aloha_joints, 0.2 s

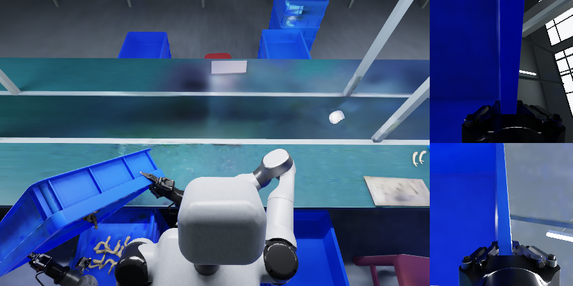R joints -156 -77 94 122 3 -21 73, 257 227 462, 20 69 70, 13 -73 68, 17. L joints 105 -83 -78 -91 63 30 -57, 61 716 209, 39 68 63, -14 72 -69, 16. Camera -95 -22 1165, 57 0 -82, 1 -100 0
[1.831, -1.454, -1.368, -1.582, 1.099, 0.519, -0.998, 0.18, -2.724, -1.342, 1.642, 2.135, 0.056, -0.362, 1.279, 0.19]

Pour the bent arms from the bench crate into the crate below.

[1.775, -1.451, -1.380, -1.551, 1.077, 0.519, -1.043, 0.00, -2.736, -1.350, 1.642, 2.116, -0.009, -0.369, 1.275, 0.00]
